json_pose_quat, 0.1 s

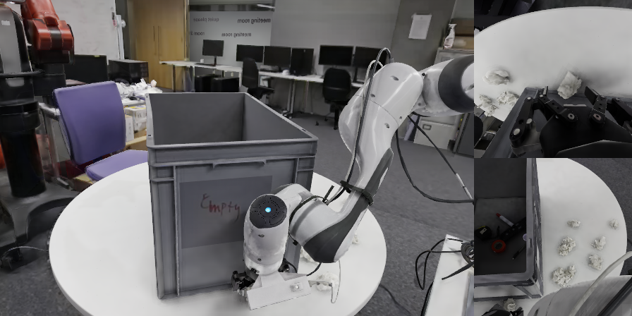R 512 334 34, 20 -33 -92, 61 78 -15, 87. Camera 185 886 649, 56 -74 -37, -78 -62 5
{"arm": {"position": [0.512, 0.334, 0.034], "rotation": [0.151, 0.307, 0.931, -0.130], "gripper": 0.087}}

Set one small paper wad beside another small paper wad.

{"arm": {"position": [0.515, 0.336, 0.023], "rotation": [0.149, 0.306, 0.933, -0.118]}}
